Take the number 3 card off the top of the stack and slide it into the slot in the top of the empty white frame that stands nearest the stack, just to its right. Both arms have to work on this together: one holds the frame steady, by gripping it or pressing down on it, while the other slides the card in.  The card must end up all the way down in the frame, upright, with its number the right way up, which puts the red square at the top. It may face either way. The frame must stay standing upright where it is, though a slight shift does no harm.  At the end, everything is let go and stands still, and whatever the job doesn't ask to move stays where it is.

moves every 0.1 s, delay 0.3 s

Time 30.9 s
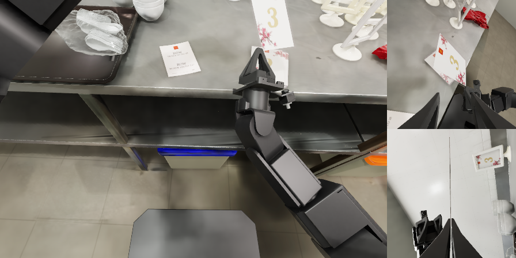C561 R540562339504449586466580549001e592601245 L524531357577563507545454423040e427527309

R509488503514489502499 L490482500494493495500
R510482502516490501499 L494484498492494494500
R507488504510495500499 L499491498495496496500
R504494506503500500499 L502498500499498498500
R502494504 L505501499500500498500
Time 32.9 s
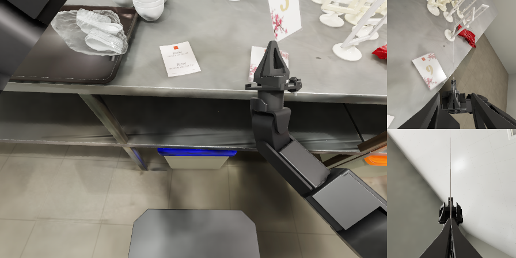C561 R544557337491429569452564560001e599596251 L525524357584554509548436439040e428527309

L508507501500500500495
L515511502500500500495
L518514502
L514513502500500501495
L509512505500499501495
L507510504
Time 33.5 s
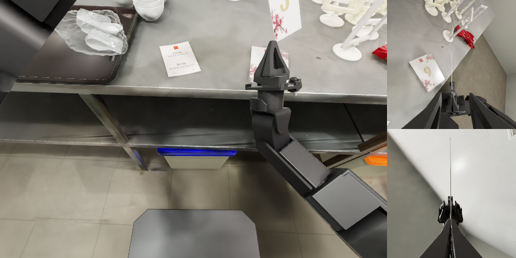C561 R544557337491428569452564560001e599596251 L530525356585553507546435439035e430528310

L508510503
L505508502
L504507502
L505507503
L506507503
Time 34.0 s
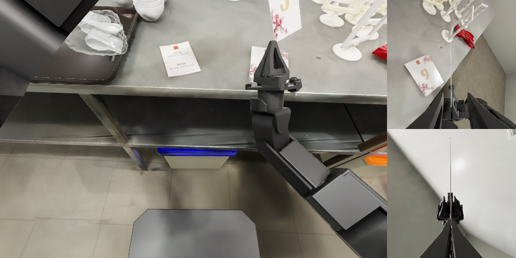C561 R544557337491428569452564560001e599596251 L534528357585553507546435440030e433529311

L505507502501500502495
L502507502501500502495
L500505503500499501492
L500504503500499501495
L500504502
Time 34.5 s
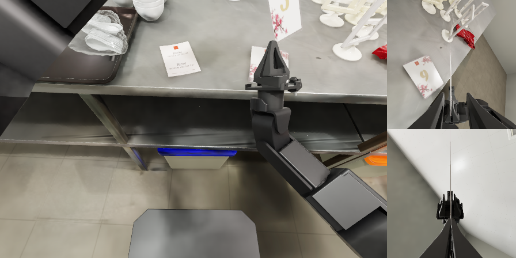C561 R544557337491428569452564560001e599596251 L536529357585553507546435439024e435529311

L501504502
L501504501
L500503501
L500502501500500500480
L500501501500500500480
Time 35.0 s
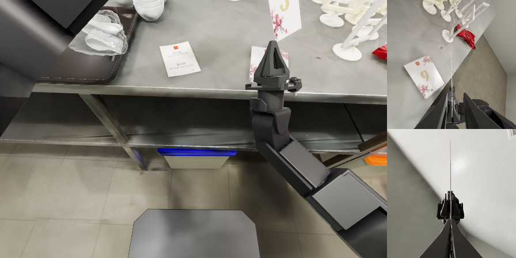C561 R544557337491428569452564560001e599596251 L536530358584553508546436439020e435529311

L500501501500500500493
hold
hold
hold
hold
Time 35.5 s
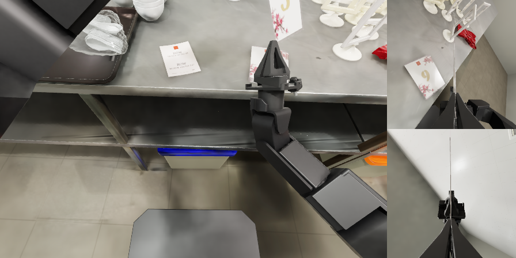C561 R545556337491428569452564560001e599596251 L536530358584553508547436439001e435530311

hold
hold
hold
R500501500500500500529
R500501500500500500529
R500501500500500500521
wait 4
R506511495501501496500 L496492507
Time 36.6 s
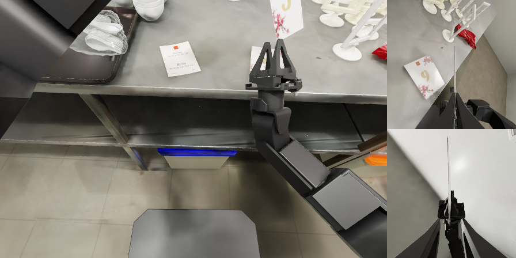C561 R545556337491428569452564560028e601595250 L536530358584553508546436439001e436528311

R512521489502501491500 L494483515
R511521496501503484500 L491474519502498502499
R507517503500505481500 L490463517506497504499
R505503507502505482500 L490461510509498506499
R505499507503504482500 L489467506509498507499
R506496507504504482500 L488474503508498508499
R506495508504505482500 L487474502508498508499
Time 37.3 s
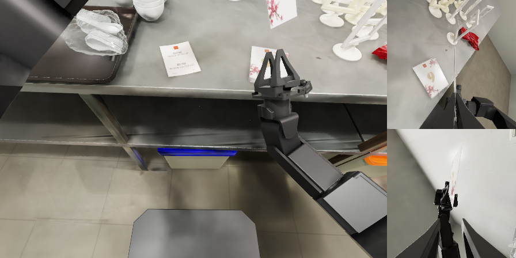C561 R546562336475429566471571565028e606592249 L532522364581558511551441438001e436522312

R505496507504504482500 L485473502509498508499
R504494506505504482500 L485473502509498508499
R504492506505504482500 L486473500509498508499
R503492505505503483500 L486473500509498508499
R502490503506502483500 L486473500509498508499
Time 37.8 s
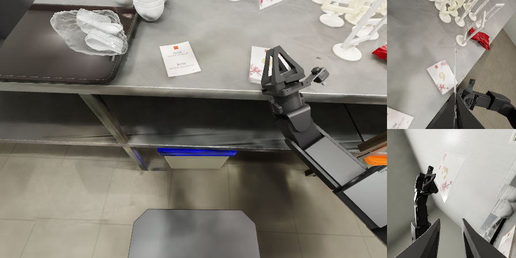C561 R547562339456438565501572570028e614586249 L528514365572567520560455433001e436510311

R502490503506503483500 L486473500509498508499e492465490
R501490503505503482500 L486473499509498508499e492464489
R500490502505503483500 L484472500509498509499
R500488502506502483500 L485473501509498508499
R499489502506502483500 L486476502509497508499
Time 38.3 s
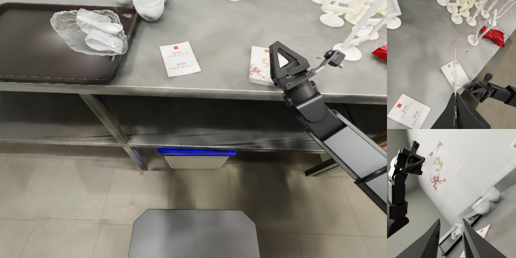C561 R548562343441451565528563573028e621579251 L523506366561573530567473431001e434499309

R500489502506502482500 L483476505509497508499
R499490502505502483500 L482475508509498508499e496468486
R498491502505502483500 L482481517507498506499e500473489
R497492501505501484500 L480487524504496504499
R496494498503500490500 L485493520502496500499
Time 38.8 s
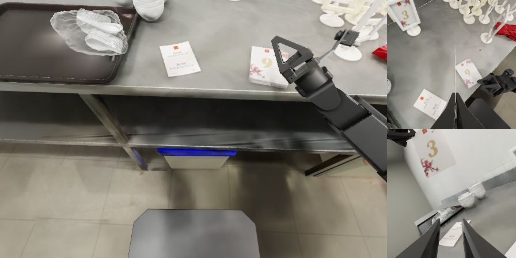C561 R549559346431469566552542574028e627571253 L518497367548577542570495429001e434488305

R496495498502500492500 L490497517
R495498497502500491500 L496498513e505493498
R496495498503500491500 L495499514e507492498
R497495498503499493500 L495498511
R496496497502499495500 L498491507
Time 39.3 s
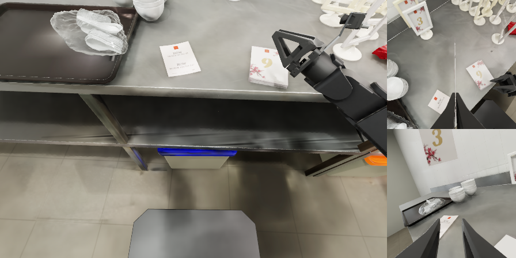C561 R549558348429481567562528574028e629566254 L513498376546577545573497431001e435484304

R497498500502501489500 L501490502
R497496501504502484500 L501490499
R497491502505501483500 L501491499
R496492501505501483500 L501491499e502488495
R495495499503500490500 L501491498e502487494
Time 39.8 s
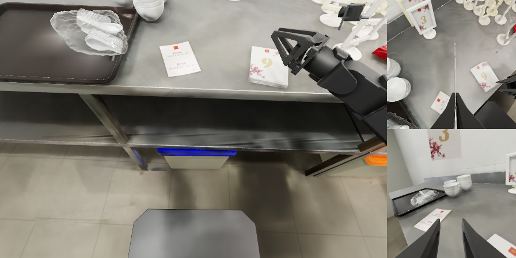C561 R550558350428491569568514572028e631563255 L512499379545577545573497432001e436483304

R495496496501498497500e503492503 L498491499
R495500496e502495501 L500495499
R497499496
R497499497
R497499496
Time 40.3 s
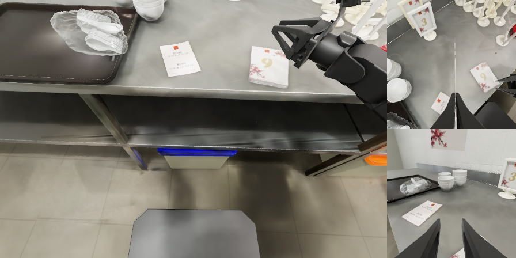C561 R550557351429500570570500571028e632558257 L512496379545576546573498432001e437481303

R498500497
R498500498
hold
hold
hold
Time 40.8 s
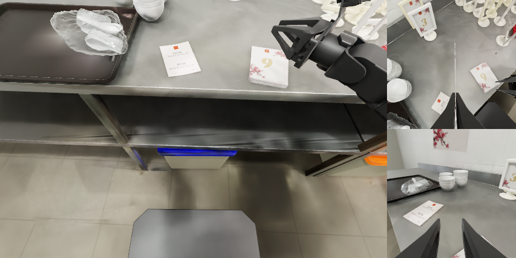C561 R549556351428500570570500572028e633558257 L512497379545576546573498432001e437481303

hold
B503497495
B506493489
B508490484
B510487481
B511485479
B511485479
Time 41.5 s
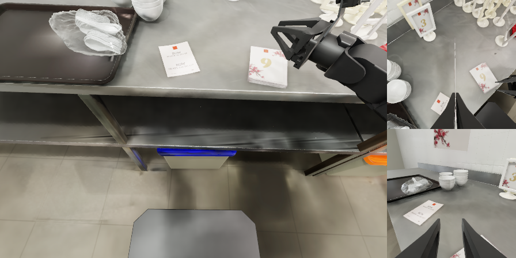C561 R550556350428500570570500572028e634557257 L514496379546576546572498431001e439480304

B511485480
B511485480
B511485480
B511485480
B511485480
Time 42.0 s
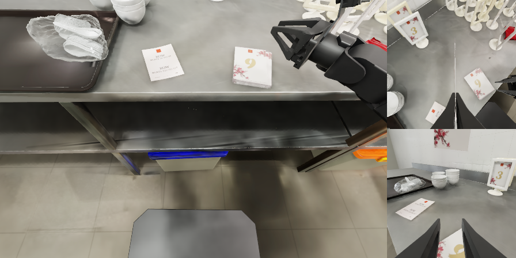C560 R557552350429500571571500571028e639553255 L521492379546576545571498430001e444476304

B510485479
B510485479
B511485479
B511485480
B511485480
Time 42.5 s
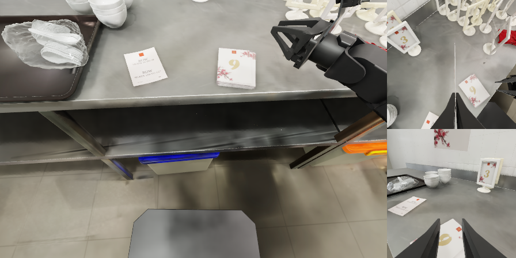C560 R549555351429500570570500571028e632557257 L513495380546576546572498431001e437479304

B511484480
B511485480
B511485480
B511485480
B511485479
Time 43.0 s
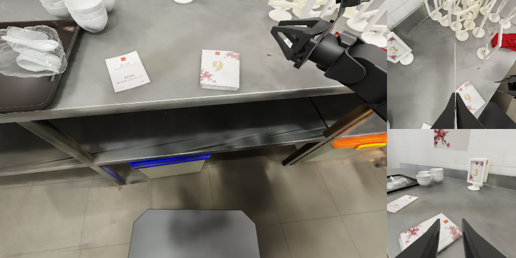C560 R551558350429500571571500571028e632559255 L515498380546576545571498430001e438482305

B511485479
B511485479
B511485479
B511485480
B511485480
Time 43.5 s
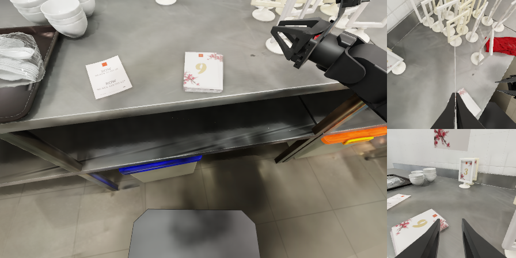C560 R553557353429500571571500571028e635559258 L517497382546576545572498430001e440481307

B511485480
B511485480
B511485480
B511485480
B511485479
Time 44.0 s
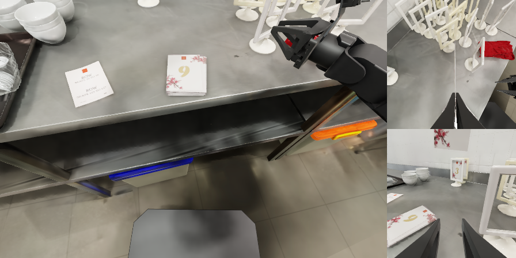C560 R552556351429500570570500571028e634557257 L515496380546576546572498431001e439480305

B511485480
B511485480
B511485480
B511485480
B511485479
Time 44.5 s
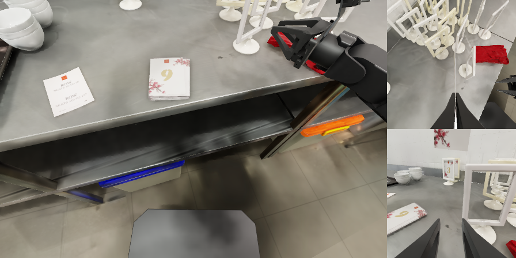C560 R551554350429500571571500571028e633556256 L515494380546576545571498430001e438478305

B511485479
B511485479
B511485480
B511485480
B511486480
